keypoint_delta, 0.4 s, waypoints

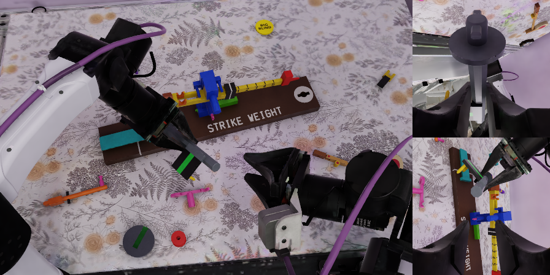R 63 557 202, -91 29 28, -7 -79 61, 33. L -43 622 280, 54 84 -11, 62 -30 72, 16. Camera 813, -1 91 42, 100 1 0

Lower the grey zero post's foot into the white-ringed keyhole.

R484502508498499502499489503 L496488495503495506526488527
